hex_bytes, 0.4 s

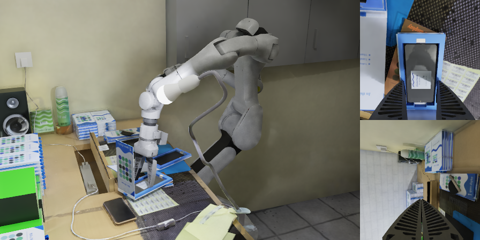R -171 552 1998, -87 38 -32, 36 92 13, 0. L -149 778 1410, -12 98 -14, 73 0 -68, 78. Camera 820, 0 34 94, 100 0 0

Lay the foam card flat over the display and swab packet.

800800800800800800FFF7FA8017CA80080080059D
